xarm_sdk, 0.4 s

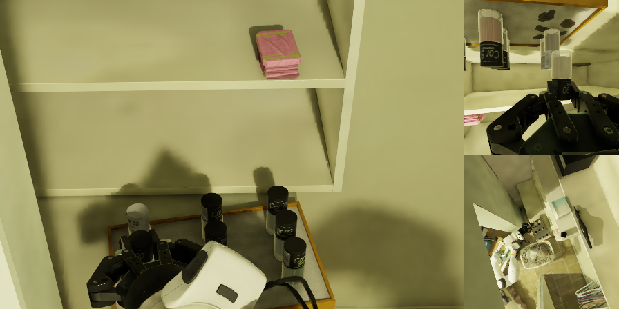R 651 -234 922, 87 -38 -31, 40 91 2, 26. Camera 169 65 1504, 57 -52 -63, -68 -74 -1
arm.set_servo_cartesian([650.6, -234.2, 922.1, 175.7, 71.9, 152.0])
arm.set_gripper_position(257)

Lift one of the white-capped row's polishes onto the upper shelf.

arm.set_servo_cartesian([668.1, -261.5, 1027.7, 180.3, 70.9, 155.2])
arm.set_gripper_position(1)
